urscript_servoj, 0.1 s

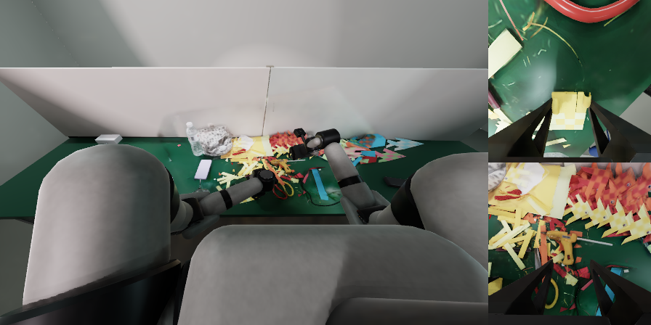R joints -10 23 -5 -111 16 75 -12, 594 -212 141, 54 16 -83, 28 -96 0, 61. L joints -17 12 -59 -95 -63 76 -81, 435 6 13, 0 2 -100, -96 -28 0, 56. Torso joints 650. Base. Camera 62 60 638, 69 0 -72, 0 -100 0
servoj([-0.1749, 0.3939, -0.0787, -1.9299, 0.2813, 1.3169, -0.2024]) # right
rq_move(81) # right
servoj([-0.2972, 0.2051, -1.0320, -1.6505, -1.0919, 1.3275, -1.4160]) # left
rq_move(95) # left
set_torso([0.650])
set_base([0.000, 0.000, 0.0000])

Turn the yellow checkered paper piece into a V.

rq_move(80) # right
servoj([-0.2928, 0.1264, -0.9931, -1.5811, -1.0690, 1.4884, -1.3765]) # left
rq_move(103) # left
set_base([0.000, 0.000, -0.0002])
